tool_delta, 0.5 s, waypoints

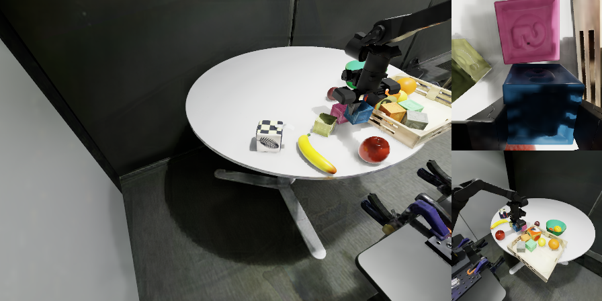R 391 454 598, 0 100 1, 98 0 20, 41. Camera 527, -7 70 71, 99 10 0

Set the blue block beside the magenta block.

R500496526500500489459
